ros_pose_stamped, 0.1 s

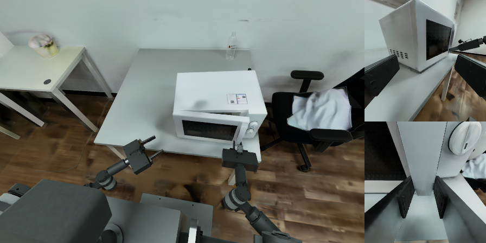R 544 -343 815, 91 -1 -42, -2 -100 0, 27. L 457 73 874, 67 -75 0, -75 -67 0, 86. Base. Camera 128 -188 1642, 53 17 -83, 17 -98 -9
right_pose: {position: {x: 0.5444, y: -0.3426, z: 0.8145}, orientation: {x: 0.843, y: -0.007, z: 0.537, w: 0.004}}
right_gripper: {position: 0.0271}
left_pose: {position: {x: 0.4574, y: 0.0732, z: 0.8737}, orientation: {x: 0.645, y: -0.289, z: 0.646, w: 0.289}}
left_gripper: {position: 0.0860}
base: {forward: 0.0000, left: 0.0000, turn_left: 0.000}

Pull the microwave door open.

right_pose: {position: {x: 0.5060, y: -0.3351, z: 0.8145}, orientation: {x: 0.841, y: -0.056, z: 0.538, w: 0.036}}
right_gripper: {position: 0.0201}
left_pose: {position: {x: 0.4574, y: 0.0732, z: 0.8735}, orientation: {x: 0.645, y: -0.289, z: 0.646, w: 0.289}}
